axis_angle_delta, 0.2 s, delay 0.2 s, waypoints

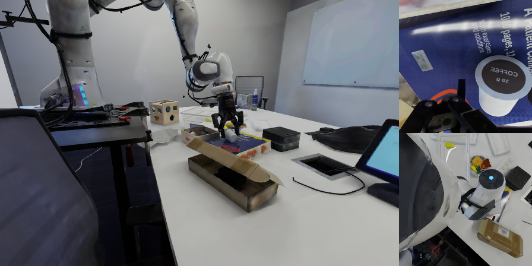R 535 -198 71, 0 -35 -94, 100 0 0, 66. Camera 143 -812 315, 36 88 -31, 93 -38 0

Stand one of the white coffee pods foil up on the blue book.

position: 0.0 0.0 0.0; rotation: 0.96 0.03 -0.27 0.7; gripper: 6.2
